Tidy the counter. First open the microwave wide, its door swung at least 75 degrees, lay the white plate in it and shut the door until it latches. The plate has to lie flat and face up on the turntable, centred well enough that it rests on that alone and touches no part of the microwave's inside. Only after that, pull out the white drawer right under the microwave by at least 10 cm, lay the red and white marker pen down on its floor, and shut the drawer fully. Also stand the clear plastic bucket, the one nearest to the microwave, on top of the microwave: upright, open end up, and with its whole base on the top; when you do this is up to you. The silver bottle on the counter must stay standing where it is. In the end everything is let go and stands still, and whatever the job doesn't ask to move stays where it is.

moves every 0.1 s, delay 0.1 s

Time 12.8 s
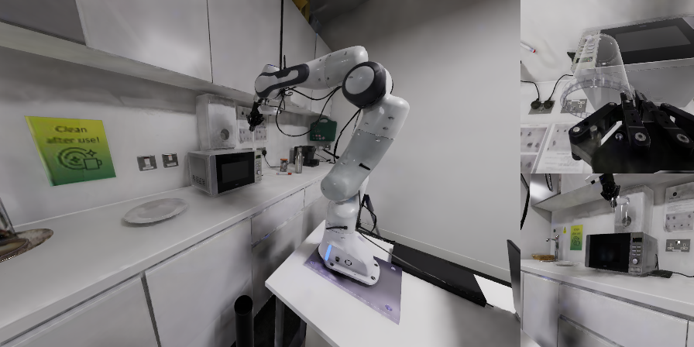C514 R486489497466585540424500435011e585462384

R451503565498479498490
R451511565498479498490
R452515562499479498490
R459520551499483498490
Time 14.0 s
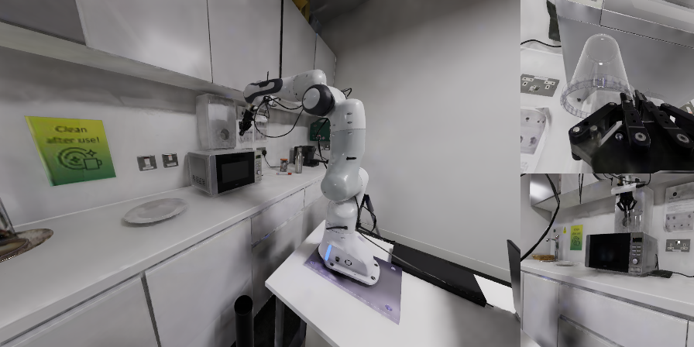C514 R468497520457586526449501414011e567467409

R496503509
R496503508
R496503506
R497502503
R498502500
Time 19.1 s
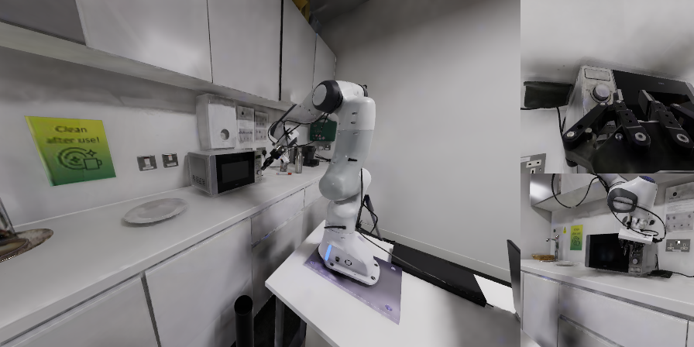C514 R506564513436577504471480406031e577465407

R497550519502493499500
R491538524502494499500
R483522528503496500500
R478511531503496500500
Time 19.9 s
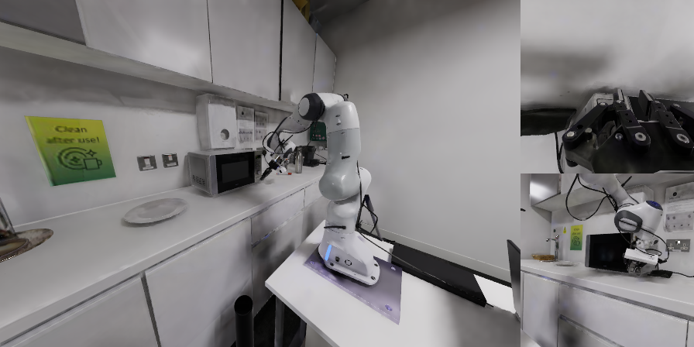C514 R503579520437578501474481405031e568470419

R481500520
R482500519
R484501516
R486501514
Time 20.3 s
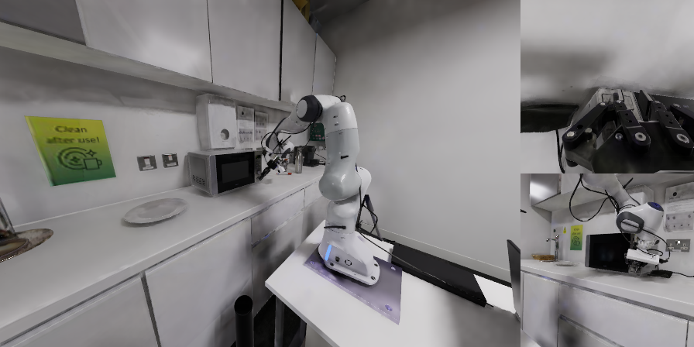C514 R501579522437578502475482405031e567471421

R488500512
R488500511
R488499511
R488499511
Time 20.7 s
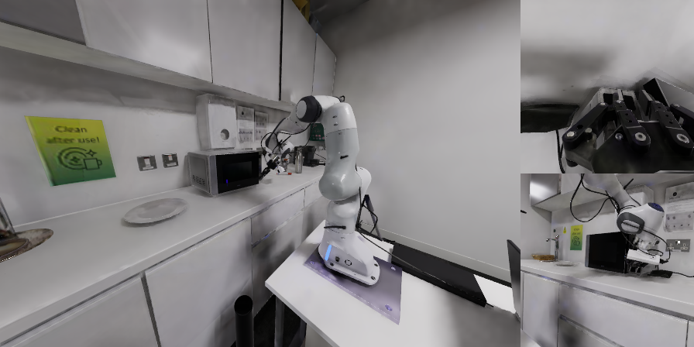C514 R500580523437578502475482405031e567471421

R489499510
R489499510
R489499510
R496497503
R504494496
R515490486
R526485476
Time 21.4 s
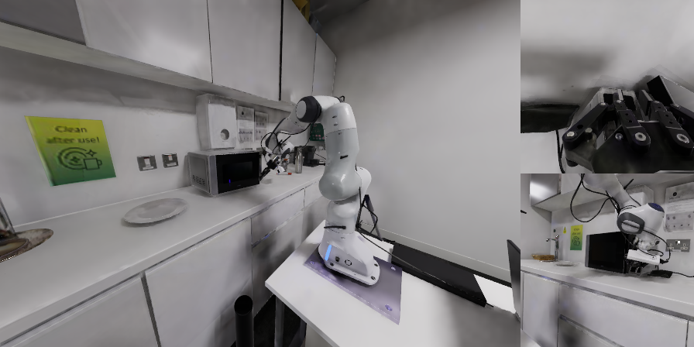C514 R500580523437578502475482405031e567471420

R530474476501501500500
R531464477501502499500
R526446488501506498500
R521434497501510498500
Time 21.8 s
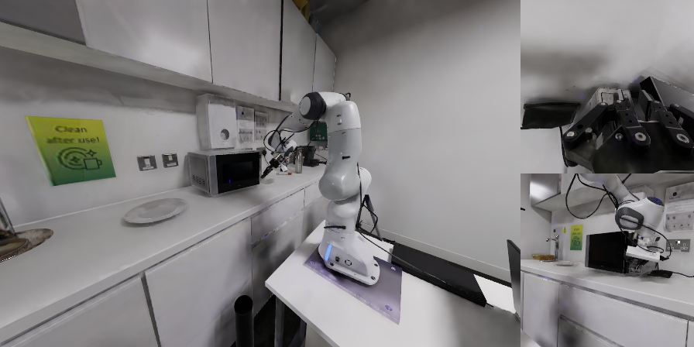C514 R507573521437578504471482406031e571468415

R518423505501513497500
R517417511501515497500
R515414516501517496500
R514413519501518496500
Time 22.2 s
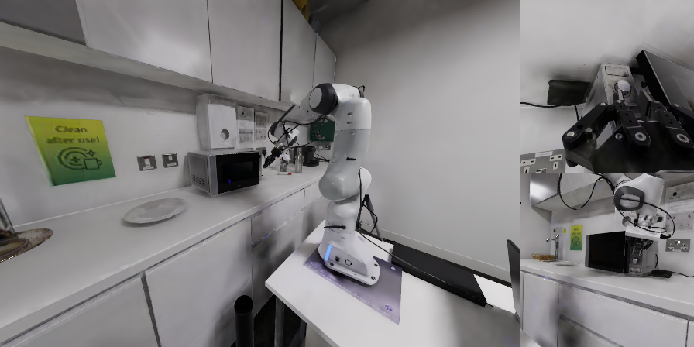C514 R510550524440579514457483411031e578464406

R511416518500518495500
R506420516500517494500
R498431508499515493500
R492441501499513492500
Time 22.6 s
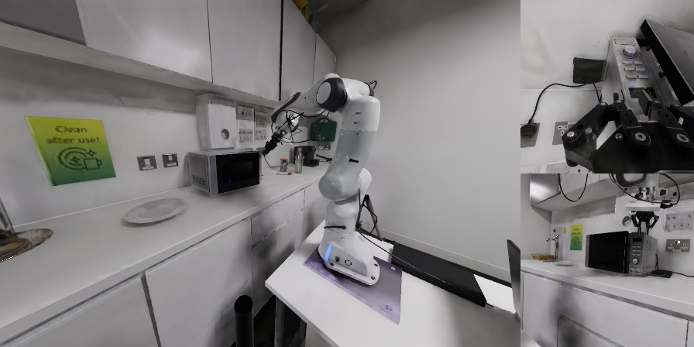C514 R511525531447581526441487420031e581463401

R483459491498511490500
R477472484498509489500
R468490473498506488500
R461503464498503487500
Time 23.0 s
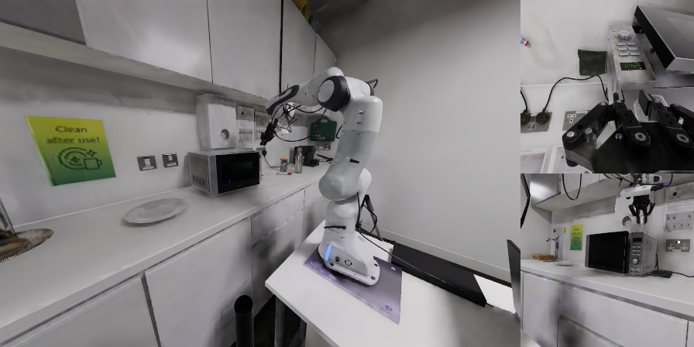C514 R503515527457585530433491427031e580463399

R459512460498501487500
R460515458498500487500
R470521468498500489500
R478526477498500491500
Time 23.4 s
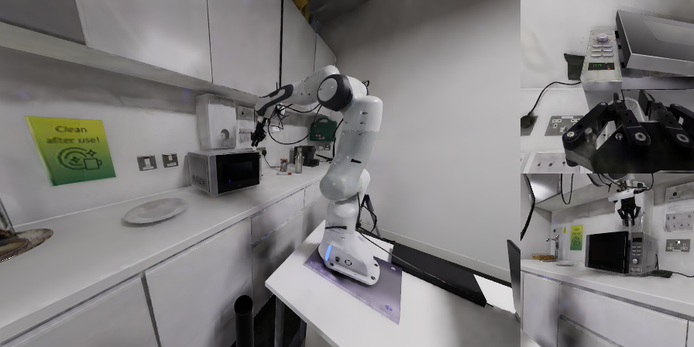C514 R488518515466590528432497427031e577463398

R490531490499500494500
R498533499500501495500
R503530502501501497500
R504526502501501497500
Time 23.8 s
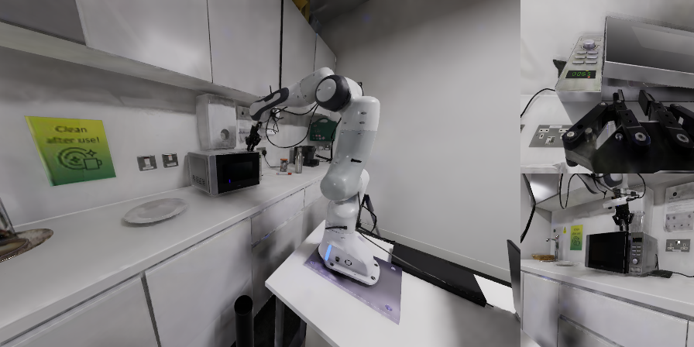C514 R484526513469592526432497427031e575463399

R510517489501503498500
R515509478501505499500
R521503465501507500500
R526499454501508501500
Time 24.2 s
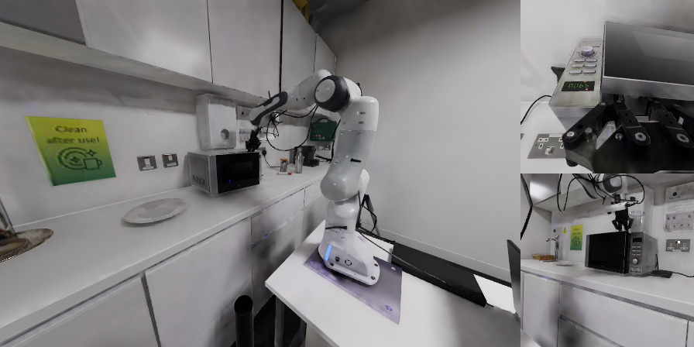C514 R484531510470592526429496430031e576463397

R530498439501510502500
R532499429501511502500
R530500418501514503500
R528501411501515504500
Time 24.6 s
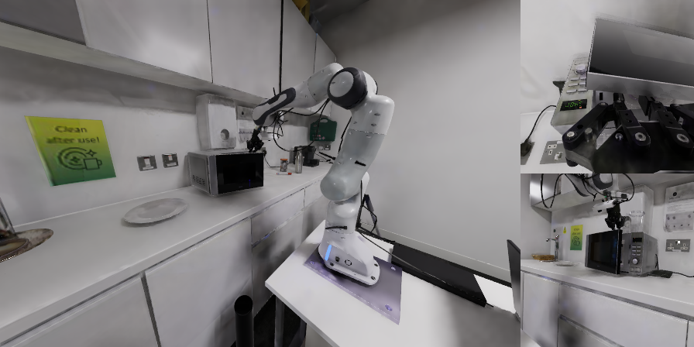C514 R489530495470591527422492438031e585462385

R522502407501517504500
R517503406501517504500
R509504409501518505500
R502505413500518505500
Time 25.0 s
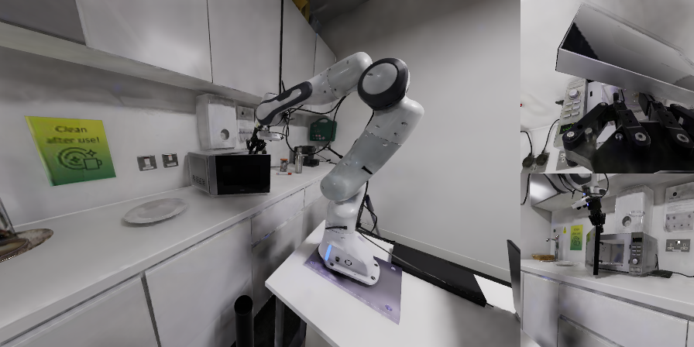C514 R489529466469590532412486454031e596466366

R495505421500518505500
R490504428499518505500
R485504438498517505500
R482503446498516505500
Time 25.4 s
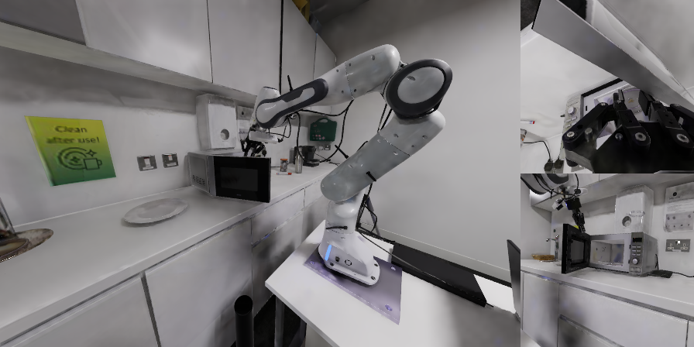C514 R483530446470588536407481467031e600470355

R482503458498514504500
R483502466498512503500
R488500478499510502500
R492498487499508501500
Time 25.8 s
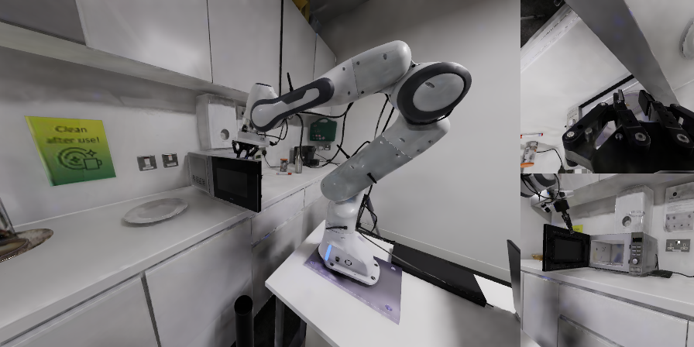C514 R476531433469588537405476479031e601472351

R498497496500505500500
R501497501500503499500
R503497503
R504497503
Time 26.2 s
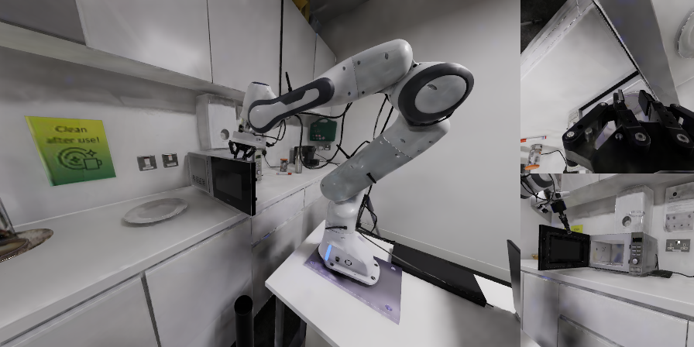C514 R474531432469587538405475482031e600472350

R504497502
R503497502
R503497501
R502498500
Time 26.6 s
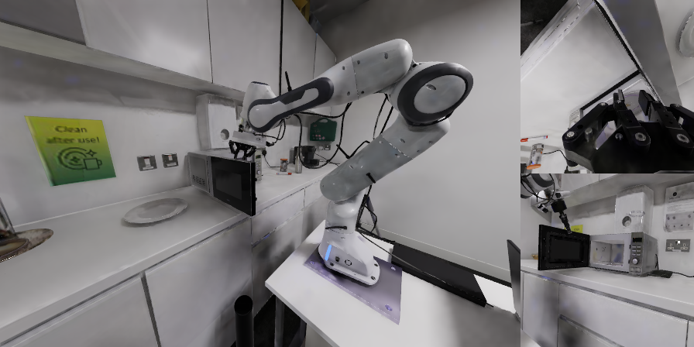C514 R475531432471588538405475483031e599472350

R502499500
hold
hold
hold
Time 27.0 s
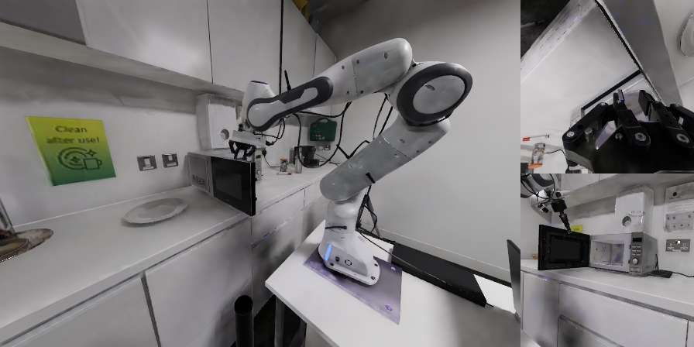C514 R475530432471588538404476483031e599472349

R502489500
R502479501
R498467500501501502500
R494459499501502503500
R481463493502505506500
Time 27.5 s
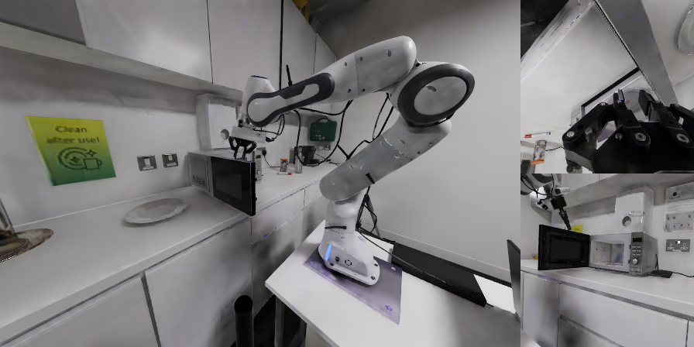C514 R475523431471587540405475484031e599473348

R470470487503508509500
R455481479504511513500
R445488473505512516500
R439499472504513519500
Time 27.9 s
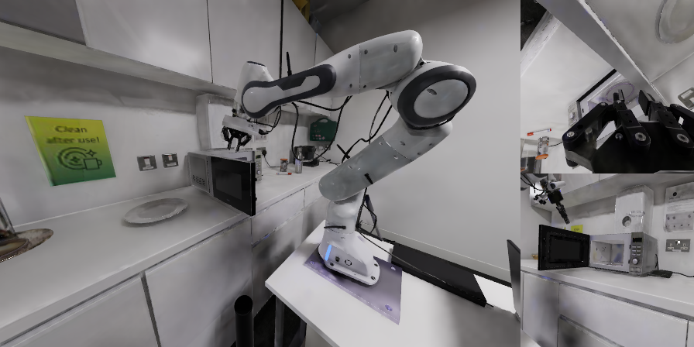C514 R465515425465582546407466491031e595474345

R438508471503513521500
R438523471501513522500
R438534469499512524500
R441545467496511524500
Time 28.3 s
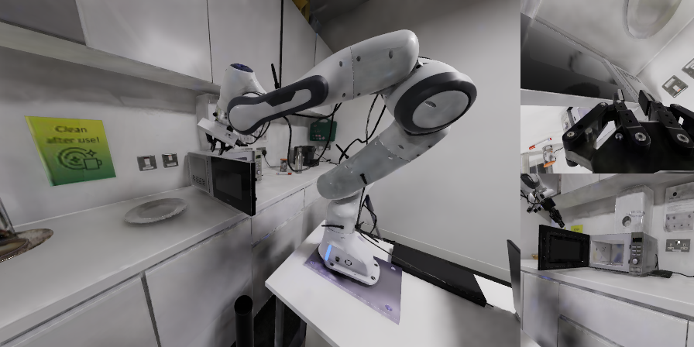C514 R447521414457573553415448502031e587477340

R445552467495510525500
R450557468493509524500
R453558469493508524500
R456558470493508523500
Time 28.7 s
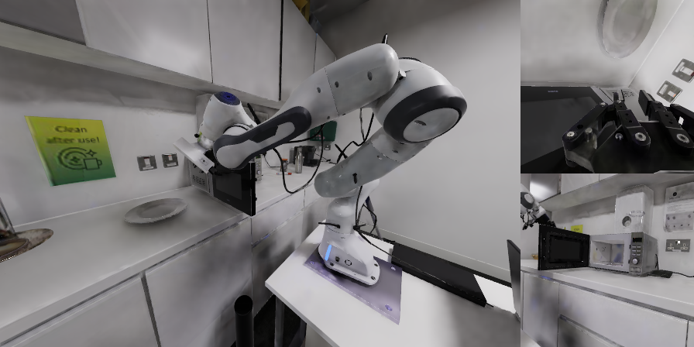C514 R431540403447566553428432514031e575482334

R457556470493507524500
R460551471493507523500
R460545471493506522500
R463533473495504519500
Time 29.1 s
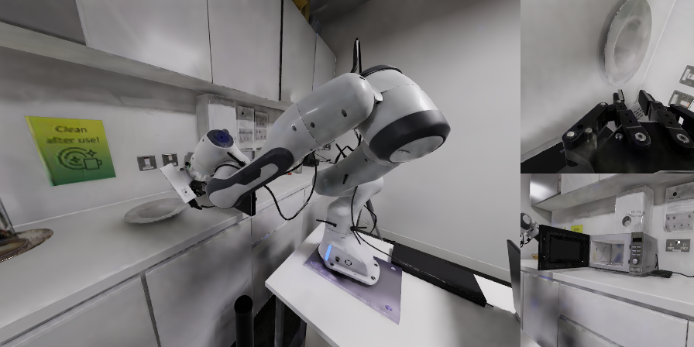C514 R422561395440561551443422526031e563491329

R465524475496503517500
R471510479497501514500
R476501482498500512500
R481491485499499510500
